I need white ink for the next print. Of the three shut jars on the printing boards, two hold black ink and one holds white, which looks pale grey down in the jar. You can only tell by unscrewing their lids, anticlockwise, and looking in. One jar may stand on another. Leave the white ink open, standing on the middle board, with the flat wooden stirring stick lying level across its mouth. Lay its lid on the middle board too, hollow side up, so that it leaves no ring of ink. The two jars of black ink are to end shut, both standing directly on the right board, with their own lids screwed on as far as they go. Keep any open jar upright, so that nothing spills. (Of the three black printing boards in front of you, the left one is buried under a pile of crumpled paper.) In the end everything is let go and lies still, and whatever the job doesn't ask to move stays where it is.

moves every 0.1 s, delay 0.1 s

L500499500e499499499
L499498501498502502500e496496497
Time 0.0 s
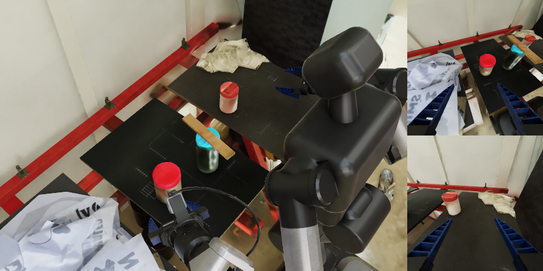C553 R576792538413526542544502590102e662778447 L476764382461555574588498548102e556760319

L497495502495505504500e491491495
L495493504493508506500e485486492
L494491505491511508500e482481491
L493489507490513509500e478477490
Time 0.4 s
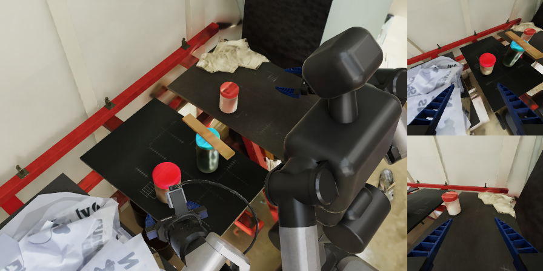C553 R576792538413526542544502590102e662778447 L474762383463558573591508540102e552756317

L493487510488515510500e474472490
L493486512487517511500e471468492
L492485515486520512500e468464494
L492485518485522513500e465460497
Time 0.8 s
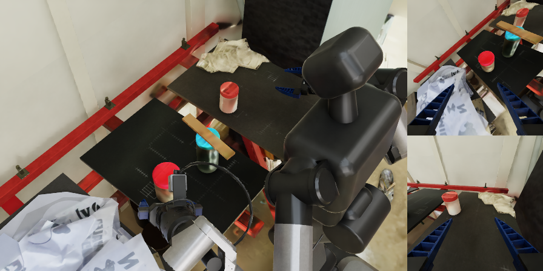C553 R576792538413526542544502590102e662778447 L471756388471566569595531510102e540743314

L494485522484523513500e464457502
L495486526483525513500e463454507
L497486530483527514500e463452513
L499488533483528514500e464452518
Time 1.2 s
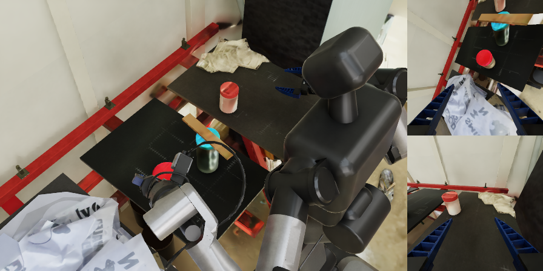C553 R576792538413526542544502590102e662778447 L469750397479575563585545473102e527727315

L501490536483529513500e465453525
L504492539484530512500e466453531
L507495541484531512500e469455537
L510499542484531511500e472457542
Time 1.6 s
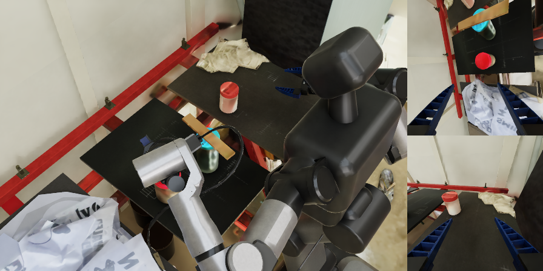C553 R576792538413526542544502590102e662778447 L470746412488586550554548431102e513708326

L514502543484532510500e475461547
L518506543485532509500e478465551
L520508542486531508500e483469553
L522510541487531507500e487472555
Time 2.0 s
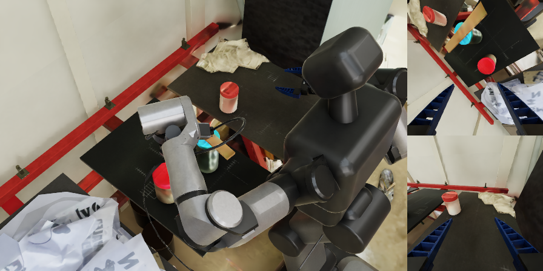C553 R576792538413526542544502590102e662778447 L476748429495594535509535407102e503693345

L525513539487530506500e491478556
L526517535487528505500e494482555
L527518532489527504500e498487553
L527519529490526503500e500491549
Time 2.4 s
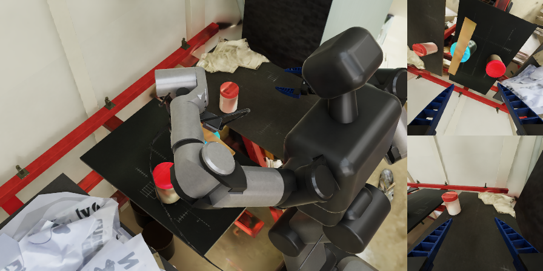C553 R576792538413526542544502590102e662778447 L488754446498598517461515409102e500684369

L527520525490523502500e502494546
L526519522491521501500e504496542
L524517518493518500500e505498535
L520515513494515500500e505500529
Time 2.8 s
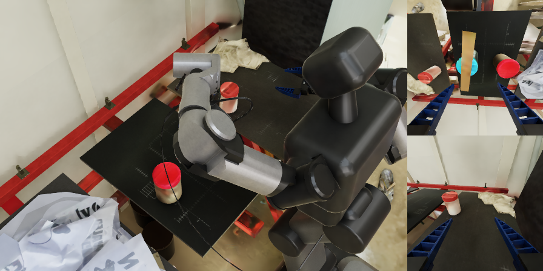C553 R576792538413526542544502590102e662778447 L497760454500600506437505423102e501682385

L516513510495512500500e505500523
L512509507497509500500e504501517
L507506504498505500500e502501509
L503503501e501501504
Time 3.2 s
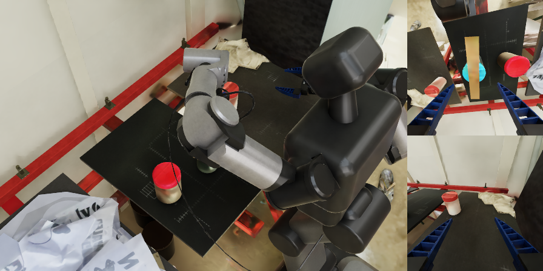C553 R576792538413526542544502590102e662778447 L503765458500600501426500433102e503682393

hold
hold
hold
hold
L500506501500500500461
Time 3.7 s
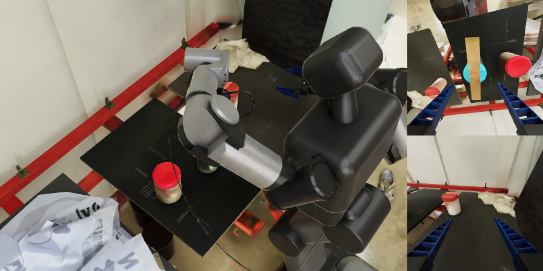C553 R576792538413526542544502590102e662778447 L503765458500600500425500434102e503682394

L500512501500499500461
L501516500500499500474
L501516500500500500493
L501513501
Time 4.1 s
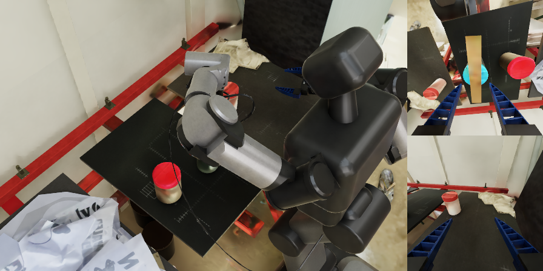C553 R576792538413526542544502590102e662778447 L504769459500600501425501433064e502683395

L500513500
L500514499
L500515498
L500511499
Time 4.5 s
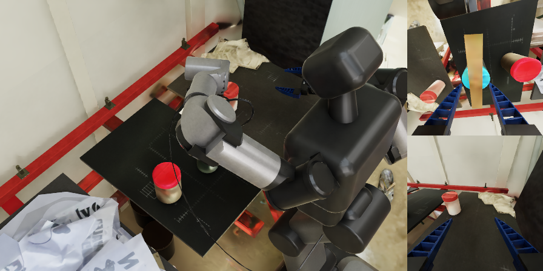C553 R576792538413526542544502590102e662778447 L504775459500600501425501434064e501685396

L500510500
L500511500
L500508499
L500503499499500500460
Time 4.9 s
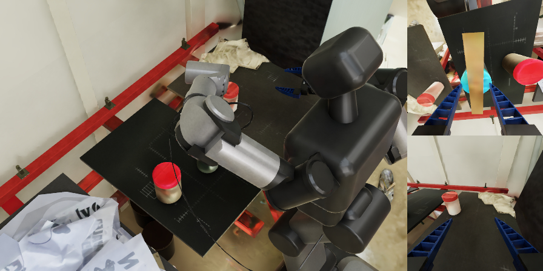C553 R576792538413526542544502590102e662778447 L504778459500600501425501434064e501686397

L500501500500500500460
L500501500500500500460
L500501499500500500465
L500501499500500500465
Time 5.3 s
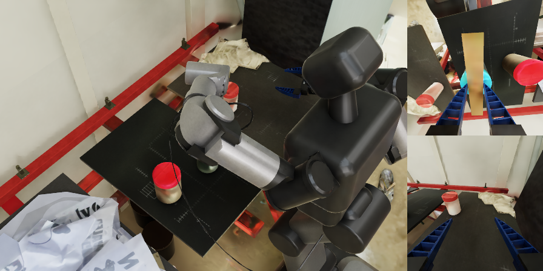C553 R576792538413526542544502590102e662778447 L504779459500600500425500434036e501686397

L500501499500500500465
L500496500
L500491500
L499476501
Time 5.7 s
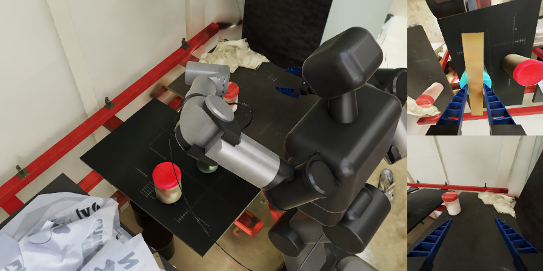C553 R576792538413526542544502590102e662778447 L504778458500600500425500434036e501686397

L499464502
L499474503
L500490503
hold
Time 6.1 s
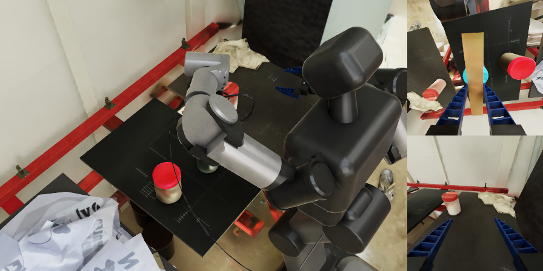C553 R576792538413526542544502590102e662778447 L504769459500600500425500434036e502683395

hold
L495498496500498501490e501497496
L483495482499492504490e501493484
L468492463499484507490e500490468
L460491446499479508490e501489453
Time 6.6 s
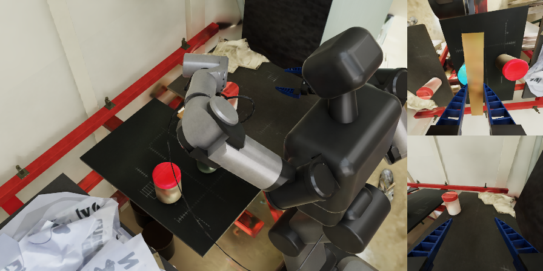C553 R576792538413526542544502590102e662778447 L497768451496600499434496425036e502681388

L462494434499475507490e503491443
L471499428500472504490e504498437
L484507429502472501490e505506434
L499515437503475498490e506514437
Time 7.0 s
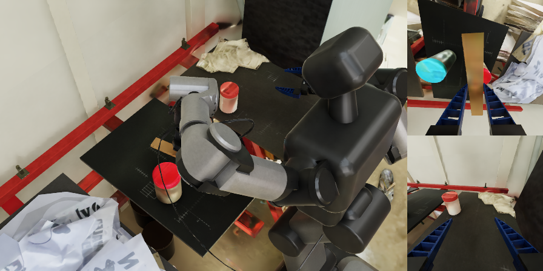C553 R576792538413526542544502590102e662778447 L485768423490599496468493406036e503681366

L512520450504479495490e505520445
L518520465504484494490e504523456
L519518478504489495490e503521468
L514511489503494496490e502514481
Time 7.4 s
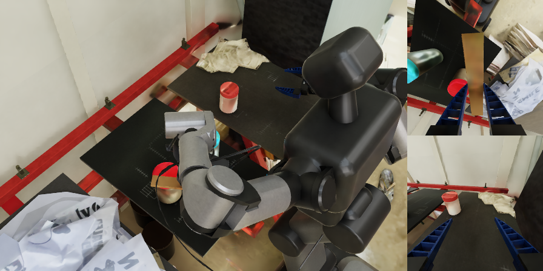C553 R576792538413526542544502590102e662778447 L490775408498600498490498400036e505687349

L506504497501498498490e501506493
hold
hold
hold
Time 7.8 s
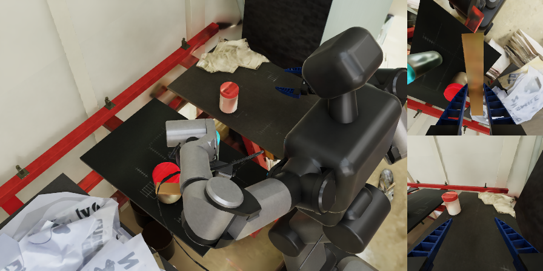C553 R576792538413526542544502590102e662778447 L492777406500600500494500400036e505690345

hold
L498504500500499501490e499500501
L493514502500498502490e497498507
L489529502499497503490e494495516
L488542500498497503490e491494524
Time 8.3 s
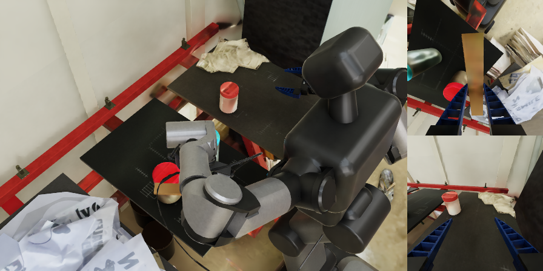C553 R576792538413526542544502590102e662778447 L490781408498600501496500400036e504689347

L492551498498498502490e488496530
L499556496498500500490e485500533
L508557494499502498490e484505534
L515552493499503496490e486509530
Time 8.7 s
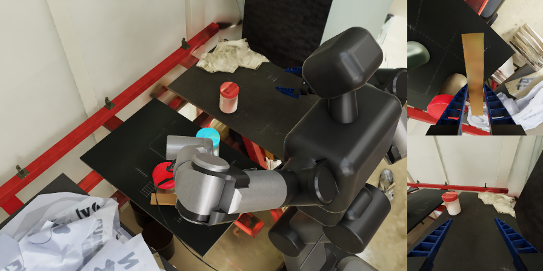C553 R576792538413526542544502590102e662778447 L487800409494600500498500400036e499688358

L518541492499503495490e488510524
L514525494500503496490e493507514
L506511496e497503505
L502503498
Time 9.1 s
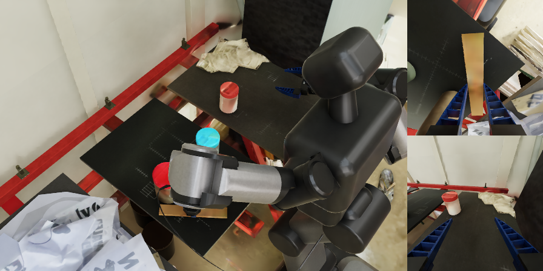C553 R576792538413526542544502590102e662778447 L492814406499600500494500400036e495691367

hold
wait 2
L501506500
L501512500
L500515499
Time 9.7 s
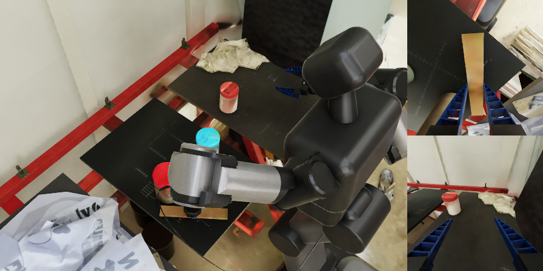C553 R576792538413526542544502590102e662778447 L492816406500600500494500400036e495692368

L500513500
L500511500
L500510501
L500506500500500500522
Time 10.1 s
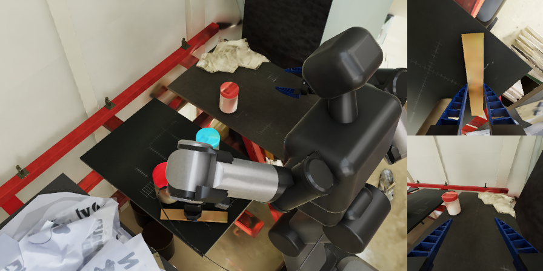C553 R576792538413526542544502590102e662778447 L492821406500600500494500400036e493694372

L500502500500500500522
L500500501500499500519
hold
hold
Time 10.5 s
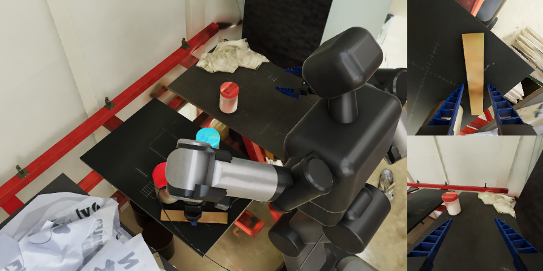C553 R576792538413526542544502590102e662778447 L492822406500600500494500400056e493694372

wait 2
L500490500
L500479500
L499462502501500500540
L499451502501500500540
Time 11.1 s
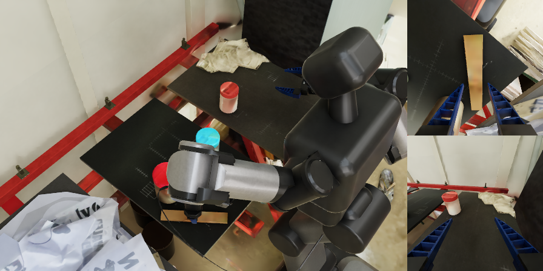C553 R576792538413526542544502590102e662778447 L493814405500600499494499400069e496691366

L499444504501500501532
L499443504501500501513
L499443504502500500505
L499444504
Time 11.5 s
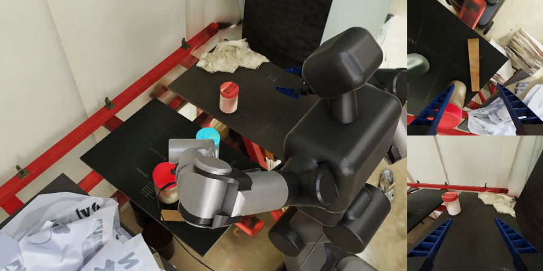C553 R576792538413526542544502590102e662778447 L493792405501600498494499400101e502688352

L498444505
L498443505
L498465504
L498488504
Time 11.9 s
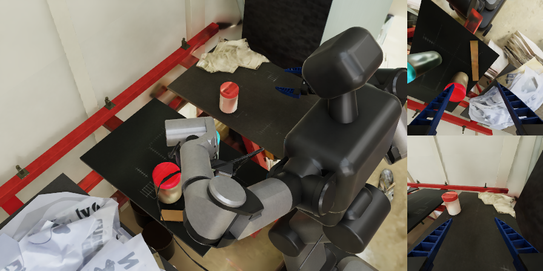C553 R576792538413526542544502590102e662778447 L493774406501600499495499400101e506688344

hold
hold
L498498502499502501500e500497503
L491493506498507503500e500491510
L484488512497513506500e499484521
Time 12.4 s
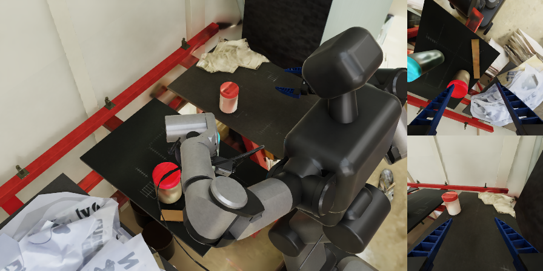C553 R576792538413526542544502590102e662778447 L491771407499600499492499400101e506687346

L480486522496519507500e498480531
L482486535495526506500e495481544
L490490549494532505500e491485554
L502498560495535502500e489493560
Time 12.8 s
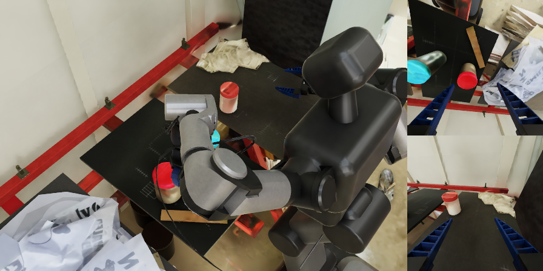C553 R576792538413526542544502590102e662778447 L484766418489599495461491408101e505681359

L516507567496537498500e489502562
L528515568498537494500e489511560
L538520564500535491500e490518555
L540520554501529491500e492520546
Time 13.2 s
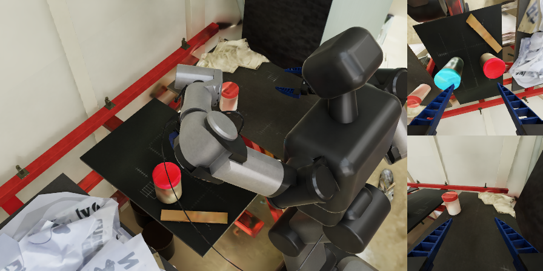C553 R576792538413526542544502590102e662778447 L493769448492600498416492447101e501682384

L536517541501522492500e495519535
L524511525501513494500e497513521
L510505509501504497500e499506508
L502501502
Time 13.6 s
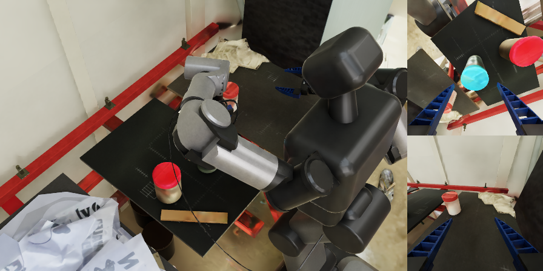C553 R576792538413526542544502590102e662778447 L503774459499600500406500465101e499688395

hold
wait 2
R490502489500495501500
R479503477500490502500
R474505471499487502500e514494513
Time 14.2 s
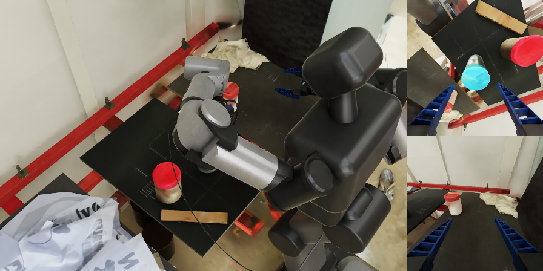C553 R572793534410525536538502593102e663777448 L504774459500600500406500465101e499688395

R482503481500491501500e519490515
R484506481500491500500
R479505475499489501500
R475505471499487502500e505499518
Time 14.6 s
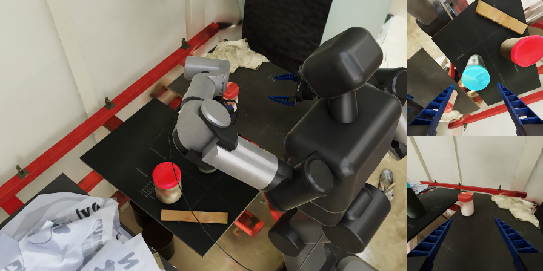C553 R565794526406523525526502596102e667776452 L504774459500600500406500465101e499688395

R483503481500491501500e509496517
R483505481500491500500
R478503476500489501500
R474503471500487502500
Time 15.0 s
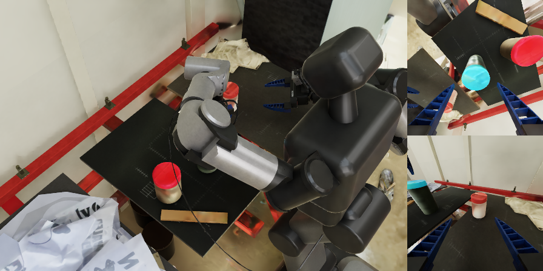C553 R557795517403522511512503599102e668776458 L504774459500600500406500465101e499688395

R483502481500491502500
R483503481500491502500e497502516
R478504476500489501500e494504519
R474504471500487501500
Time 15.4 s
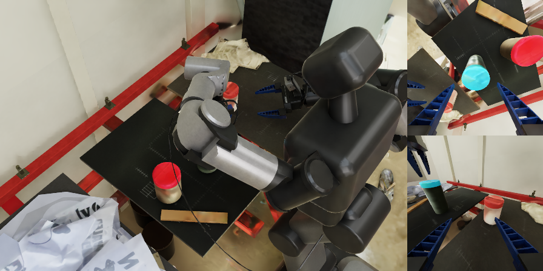C553 R548796507402519495496503600102e665778464 L504774459500600500406500465101e499688395

R483502481500491501500
R483503481500491502500
R479504476500489502500
R474503471499487502500
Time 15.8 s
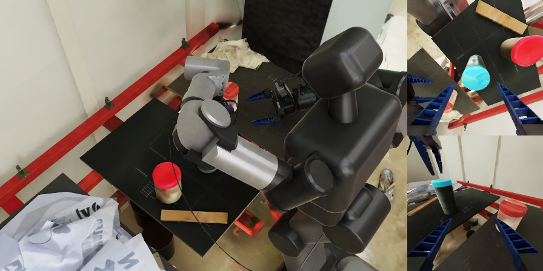C553 R542797499403518483483503599102e661780468 L504774459500600500406500465101e499688395

R483502481500491501500
R483502481500491501500
R479504476500489502500
R474503471500486502500
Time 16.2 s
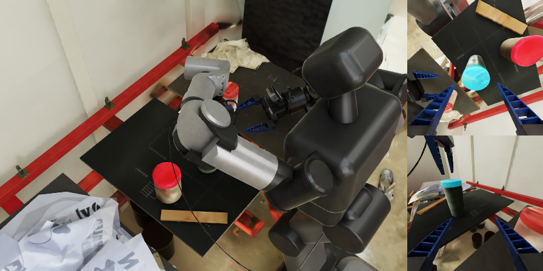C553 R534799490406516469469503595102e654783474 L504774459500600500406500465101e499688395

R482501481500491501500
R482501481500491502500
R479504475500489502500
R476503472499488502500
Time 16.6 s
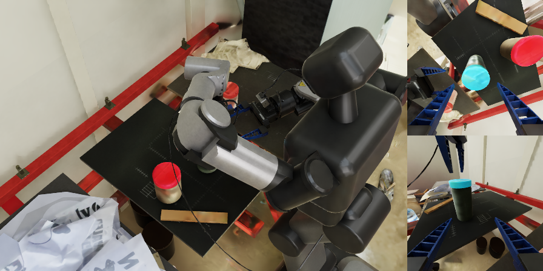C553 R526800482411514456456502590102e646785479 L504774459500600500406500465101e499688395

R483501481500491502500
R486501484500493501500
R487501485500493501500
R487501485500493501500e484498512
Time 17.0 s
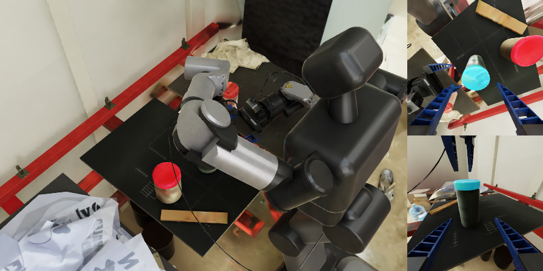C553 R519801474417512445445501584102e637786483 L504774459500600500406500465101e499688395

R489501488500495501500e487497511
R492502491500496500500
R494502493500497500500
R495501494500497501500
